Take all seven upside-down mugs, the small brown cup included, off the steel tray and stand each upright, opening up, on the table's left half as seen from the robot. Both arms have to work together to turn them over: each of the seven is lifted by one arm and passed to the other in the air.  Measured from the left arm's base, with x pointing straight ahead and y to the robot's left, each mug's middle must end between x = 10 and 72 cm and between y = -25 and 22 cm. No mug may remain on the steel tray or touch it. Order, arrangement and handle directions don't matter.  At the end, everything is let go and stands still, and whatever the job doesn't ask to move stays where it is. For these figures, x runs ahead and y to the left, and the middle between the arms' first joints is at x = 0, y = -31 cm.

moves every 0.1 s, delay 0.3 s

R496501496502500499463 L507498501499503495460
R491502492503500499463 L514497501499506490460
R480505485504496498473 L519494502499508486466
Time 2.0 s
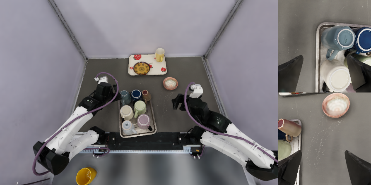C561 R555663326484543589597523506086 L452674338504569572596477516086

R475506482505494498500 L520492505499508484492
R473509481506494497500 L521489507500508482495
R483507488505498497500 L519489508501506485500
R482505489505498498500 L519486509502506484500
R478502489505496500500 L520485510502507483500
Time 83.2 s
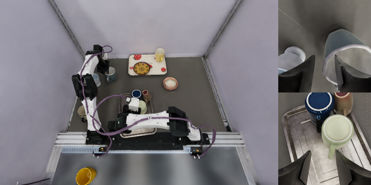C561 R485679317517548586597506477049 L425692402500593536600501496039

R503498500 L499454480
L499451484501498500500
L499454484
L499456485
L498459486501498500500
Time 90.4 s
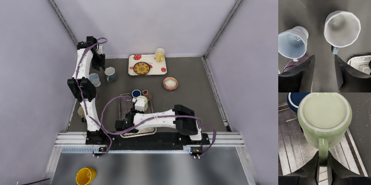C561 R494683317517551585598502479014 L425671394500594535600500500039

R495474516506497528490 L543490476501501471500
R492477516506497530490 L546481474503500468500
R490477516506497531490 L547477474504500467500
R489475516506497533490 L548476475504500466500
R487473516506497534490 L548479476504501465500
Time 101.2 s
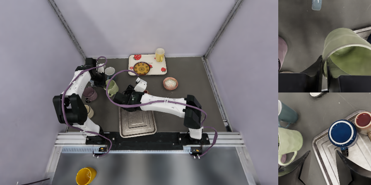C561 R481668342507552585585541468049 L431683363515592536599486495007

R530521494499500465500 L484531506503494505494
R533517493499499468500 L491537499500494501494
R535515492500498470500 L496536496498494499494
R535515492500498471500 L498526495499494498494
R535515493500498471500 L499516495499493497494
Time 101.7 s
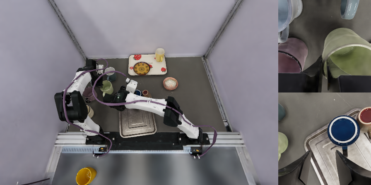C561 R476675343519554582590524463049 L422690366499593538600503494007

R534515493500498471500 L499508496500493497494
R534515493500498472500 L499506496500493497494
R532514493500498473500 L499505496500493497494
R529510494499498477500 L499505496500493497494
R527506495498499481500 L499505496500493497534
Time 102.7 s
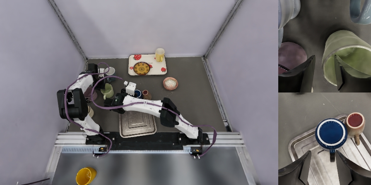C561 R481679342528548583593507464049 L421698366498593537600504496039

R502499500 L503457489496499498500
L503455494
L503462492499499499500
L503469491
L503474491
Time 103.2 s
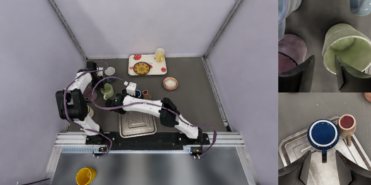C561 R485679341532547582594499465049 L421692364498594533600503498040

L503475492
L502479493
L502481494500499499500
L502482496
R498499500 L502481498502499499500
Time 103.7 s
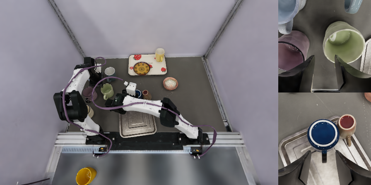C561 R485679341532547582594499465049 L421684364498594533600503498040

R498499500 L502479500
R498499500 L502481499
R498499500 L502482498
R498499499 L502485496
R498499499 L502487495
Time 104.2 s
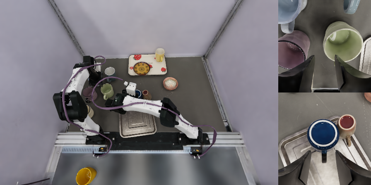C561 R485679341532547582594499465049 L421682365498594534600503498040

L502488495
L502488495
L502489496
L502492496
L502495497
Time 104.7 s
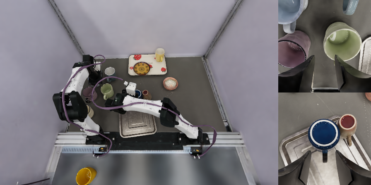C561 R484679341531548582594500465049 L421680365498594534600503499040

L501499499
hold
hold
hold
hold
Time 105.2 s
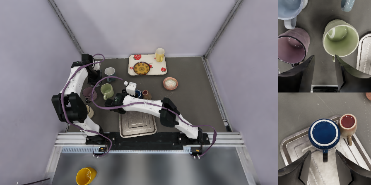C561 R484679341531548582594500465049 L421677364498594534600502499040

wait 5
R501504500502499499500
R502508500503498499500
R503518500505496498500
R504523500508495497500
R501520501509494500500
R497514503511494503500
R494510503510495504500
R493509502509496504500
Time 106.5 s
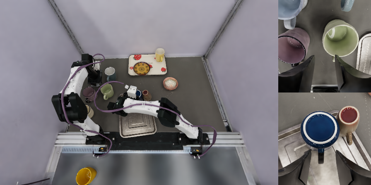C561 R486689340532547582594495466049 L421677364499594535600502499040

R493506502508497504500
R496507501506498502500
R498505500506498500500
R499503500505498499500
R501503499505498498500
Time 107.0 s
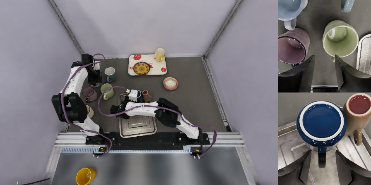C561 R486697341529544585595499468049 L421677364499594535600502499040

R502502499504498497500
R503502498504498496500
R503501498504498496500
R504501498504498496500
R503501498503498496500
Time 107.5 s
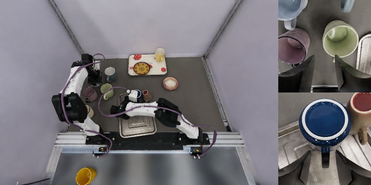C561 R484698341527544585595503468049 L421677364499594535600502499040

R502500499503499497460
R500498501502499499460
R500499501501500499464
R500500501500500500488
R500500501500500500488
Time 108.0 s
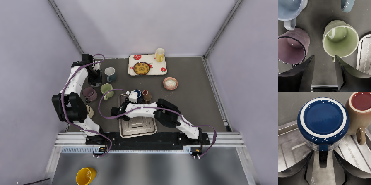C561 R485699341527541587595501470025 L421677364499594535600502499040

R500500500500500500488
R503493500500500498490
R505487499499500497490
R507472499499500496490
R508458499499500495490
R507454499499500496490
R503442501
R501435501501500502490
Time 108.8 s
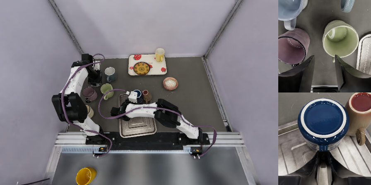C561 R486698340528540587596498470013 L421677364499594535600502499040

R501431501502500504490
R499427501503499510490 L508499498500500495500
R498424502504499515490 L515498497500500490500
R498433502503499515490 L516498497500500490500
R497437502504498521490 L525495495500500484500
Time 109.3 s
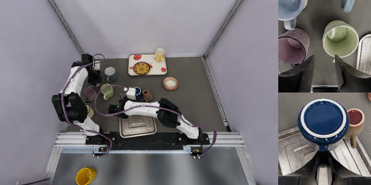C561 R485687341529541587595494471013 L421677364499594535600502499040

R497443502505497525490 L533491493500500479500
R501450502505497531490 L540488491500500474500
R502454503506496535490 L544485489500500471500
R503457504506496538490 L546483487500500469500
R504459505506496539490 L548481486500500468500
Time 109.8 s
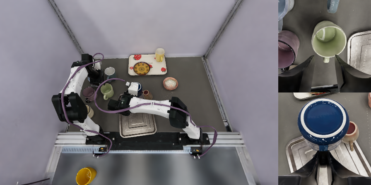C561 R486673341521542588596509473013 L428677365512593535599487499040

R502459506507496541490 L548481485500500467500
R501459507507496542490 L548480486501500467500
R500459506507496543490 L548479488502500467500
R499457506507495544490 L548478489502500467500
R498455505507494545490 L549476491503501467500
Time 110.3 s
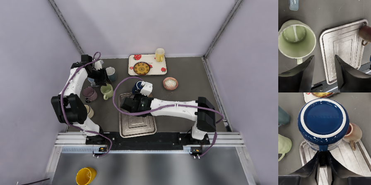C561 R494667338504542591590537479013 L442673363541584535590456500040

R498453505507494545490 L550475491503502466500
R497451504508494546490 L550474492504502466500
R497450504508493546490 L550472491505503466500
R497449503508492547490 L549468492506503466500
R498447502509492548490 L547465492507503467500
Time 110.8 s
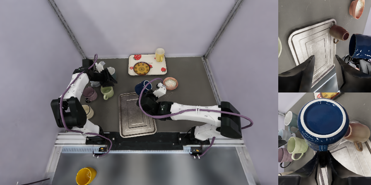C561 R502664338488537592574566483013 L455669361566565538569427504040

R498444501509492549490 L546463491507504467500
R498442500510491550490 L545463488508504467500
R493443500509492543490 L533467490507504475500
R493443500509492541490 L529470488507504477500
R493443499509492539490 L526470488507503479500
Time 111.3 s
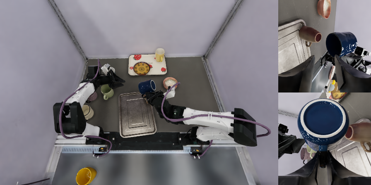C561 R509662339475527593550586488013 L471664359584537540538408504040

R495446498509492537490 L524479485506503481500
R497448498509492534490 L523486484503504484500
R496447498509493532490 L519491488502503487500
R495448498509493530490 L515496490501502490500
R494449497509493528490 L513499491500501492500
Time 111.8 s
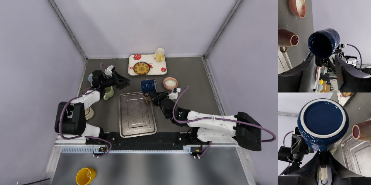C561 R512660339469518593529595491013 L480658356591513540514401500040

R494451497509493526490 L510502492500500495500
R494453497508493524490 L508505493499500496500
R494454497508494522490 L507508493
R494454497508494521490 L507510494498500499500
R493453497508494521490 L506508494
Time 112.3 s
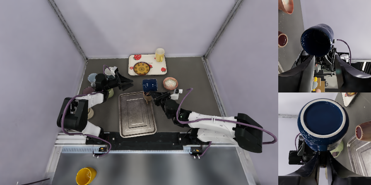C561 R514660339467514593519598492013 L485656354593503536503400500040

R493454497508494521490 L504506495
R493453498508494520490 L503505496
R492454497508494520490 L503505496
R492454497508494520490 L503505496
R492456497508494519490 L503505496
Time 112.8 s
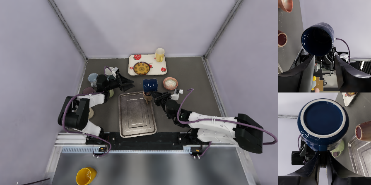C561 R515660339467514593518598491013 L486658353594502535502400501040

R493462498508495516490 L502505496
R494470499506496512490 L501503498
R496478500505498508490
R497484500504499506490
R499487501503500504490
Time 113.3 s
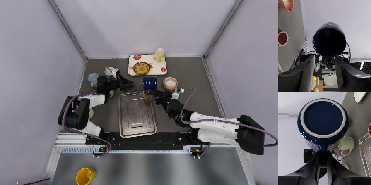C561 R514653339463507592507600495013 L487659352593503536502400502040

R499491501
R499496501
hold
hold
hold
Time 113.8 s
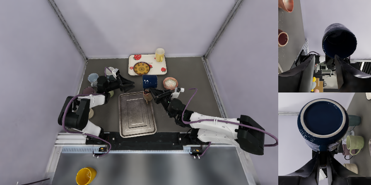C561 R513649339461501592500600499013 L487659352593502536502400501040

hold
hold
R500503500
R500504500
R500504500
R500504500 L505501501499498500500
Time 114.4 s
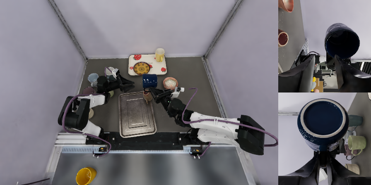C561 R513647339461500592499600500013 L487659352593502536502400501040

R501504501 L511501502499496500500
R501504501 L523502501499496500500
R500504501 L532502500500495501500
R500504500 L536501501500496501500
R500504500 L537501503500496501500
R500503500 L532501507500496501500
R500503500 L528498510501496500500
R500502500 L521493511503497500500
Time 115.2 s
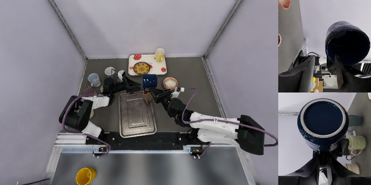C561 R513647339461500592499600500013 L498660348593503536502400502040

L515492509503498499500
L509491509503499499500
L505491508503499499500
L504490508504499499500
L503490507504499499500
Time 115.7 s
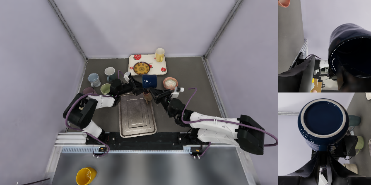C561 R513648339461501592501600499013 L507662348593505536504400505040

L503490507504499499500
L503490507504499499500
L503491506503500499460
L502494504502500500460
L501499502501500501475
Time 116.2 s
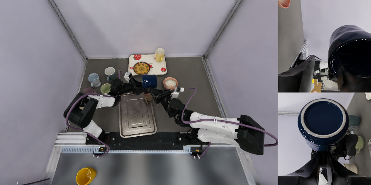C561 R513648339461501592501600499013 L508662348593505537503400504040

R500498499 L500500500503500501492
R500497499 L500500499503501501492
R500497499 L500500499503501501492
R500498499500500502536 L500500499503501501492
R500498499500500502536 L500500499503500501492
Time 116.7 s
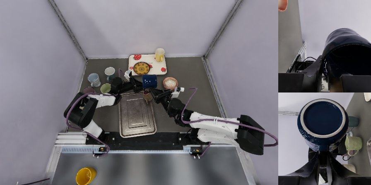C561 R513649339461502592503600500013 L508660350593504538502400505009

R504502494499501500532 L493504496502502502492
R509513490497502494500 L487504493499504502494
R511518483496502490500 L475510489497505506494
R514522478495502486500 L463516487495504510494
R515521481496503485500 L458518491494501511494
R513525488495502480500 L454523488493499516494
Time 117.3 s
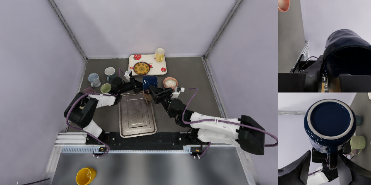C561 R513647338460500592500600500050 L508661349593505535505400501007

R509533494494501474500 L455529483491499520494
R503548497492500468500 L465520477491502516494
R499554500490499462500 L464510472494504516494
R499556501490498458500 L462507471495505518494
R499552501491498461500 L470502476495505513494
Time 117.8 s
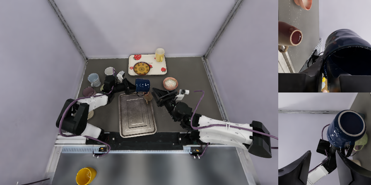C561 R516642332460500592500600500050 L493668349590524537525403503007

R501555502491498459500 L468495479497505514494
R503559501490498456500 L467494480498504515494
R503558503489498453500 L459496480498503519494
R505557503488497451500 L455497480498501522494
R508558503488497450500 L454500479498501523494
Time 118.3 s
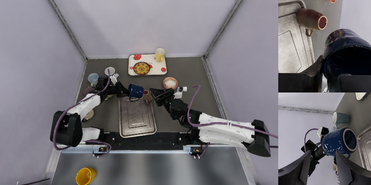C561 R514646333461513591521598495050 L480674343582546534548412503007

R511560501488497450500 L454503477497501524494
R513560499487496449500 L454505477496500524494
R515558499487497449500 L453504477496499524494
R518555499488497449500 L454503478497498523494
R520554499488497449500 L454503479497497523494
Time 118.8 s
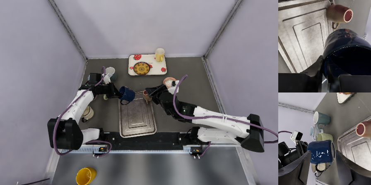C561 R509651337467531589550586489050 L463676340565568535573432498007

R524553499488498449500 L454503480498497524494
R526550499489498449500 L454503481498496524494
R529548499489498449500 L453502483498496524494
R531546498489498448500 L452502483499495524494
R532543497489498448500 L454504485500495523494
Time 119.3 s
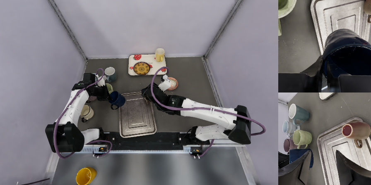C561 R504659340477548585576563485050 L445680335539585535592460495007

R533541497489498448500 L456505486501494523494
R535539497489498448500 L463513487501494519494
R536536497489497447500 L469522488500493515494
R535533496490497449500 L478532490500493510494
R535529495490497451500 L485536493501492506494
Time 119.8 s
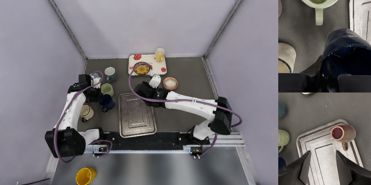C561 R501667344494560580592534482050 L428682333511592538599491493007

R535525494491497456500 L493534495501492502494
R534521493492497460500 L497531496501492499494
R533517492493497465500 L499521496501492498494
R531514492494497469500 L500517495500493498494
R532512490495497472500 L500511494499493498494
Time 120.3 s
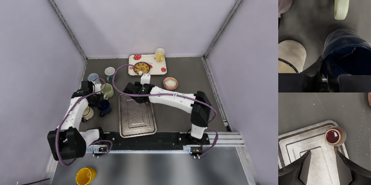C561 R499674347512564576598505481050 L422694329499594535600504493007

R533510490495497474500 L500508494499493497494
R533510489495497474500 L500507494498492497494
R532510489495496475500 L500507493498492497494
R532510490496496475500 L500507493498492497534
R532510490496497475500 L501506492498492497533
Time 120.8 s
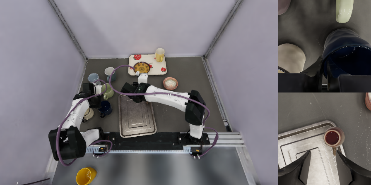C561 R499676348516565575598498481050 L422697329499593537600504493007

R530510489495497477500 L502500488496493497529
R527510489495498480500 L504495482493494497500
R523506489495498485500 L503480481492496497500
R519503491496499489500 L503468483493497498500
R516502493496500492500 L502461490495498498500
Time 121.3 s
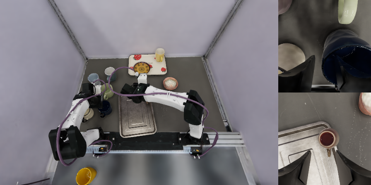C561 R502677348521563575598488482050 L421698329498593537600503496039

R512502494497500494500 L502463493497498499500
R509502495498500497500 L502471491497498499500
R505502497 L502477491497498499500
R502500499 L502479492497499499500
R498496500 L502481494
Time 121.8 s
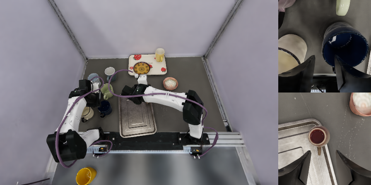C561 R506678346527562573596477484050 L421688328498594535600503498039

R497495501 L501484495
R498495501 L501487496499499499500
R498496501 L501489497
R498496501 L501488499500499499500
R498496501 L501486501501499499500
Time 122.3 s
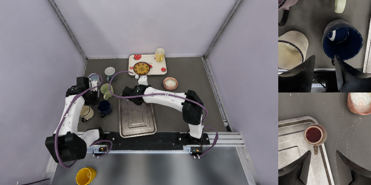C561 R508679345528563573595474485050 L422682327498594535600502498039

R498496501 L501487501
R498497501 L501490499
R498499501 L501493498
R498501500 L501495497
R499501500 L502495497
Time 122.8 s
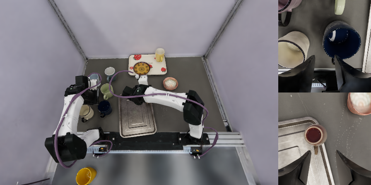C561 R508678345528563573596476485050 L421679328498593536600503498039

L502495497
L502496497
L502497498
L502500498
hold
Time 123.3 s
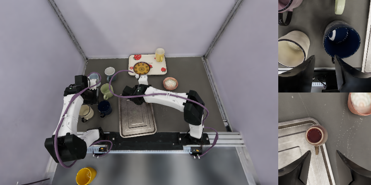C561 R507678345527562573596477484050 L421678328498593536600503499039

hold
hold
hold
R500505499499500499500
R501509499
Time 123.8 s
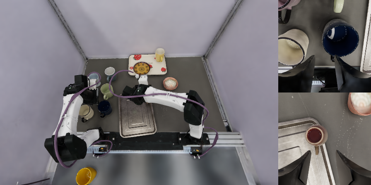C561 R507678345527562573596477484050 L422678328499594535600502499039

R502519498497500499500
R504529496496500498500
R505537496496500498500
R504540497496500498500
R501541499
R499541500
R499542500
R500544500
